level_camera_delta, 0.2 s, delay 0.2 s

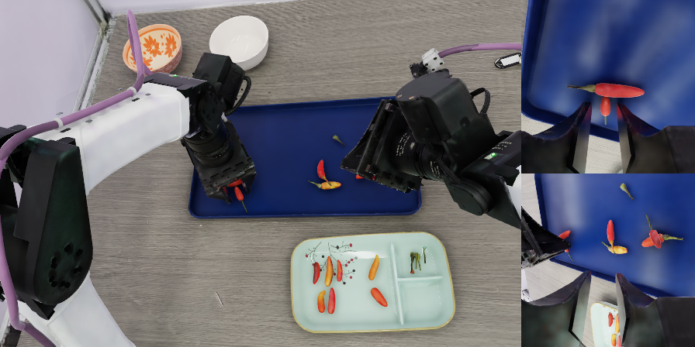R 15 610 325, -49 64 59, 75 65 -9, 27. L -184 685 341, -8 99 15, 92 1 39, 29. Camera 704, -18 87 46, 98 20 0

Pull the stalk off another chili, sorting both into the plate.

R500500500500500500501 L500501500500500500499
